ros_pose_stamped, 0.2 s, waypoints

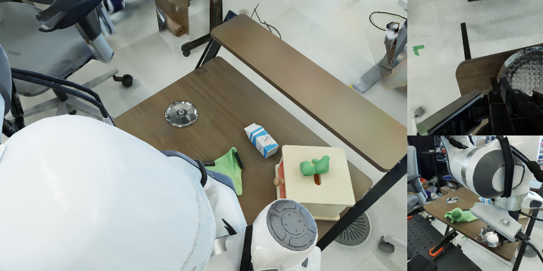R 481 -247 34, -3 0 -100, 7 100 0, 7. Camera 324 -296 791, 29 45 -84, 84 -54 0
pose: {position: {x: 0.4806, y: -0.2475, z: 0.0339}, orientation: {x: -0.037, y: -0.999, z: -0.002, w: 0.016}}
gripper: {position: 0.0074}

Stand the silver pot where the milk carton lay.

pose: {position: {x: 0.4910, y: -0.2529, z: 0.0263}, orientation: {x: -0.038, y: -0.999, z: 0.000, w: 0.000}}
gripper: {position: 0.0002}
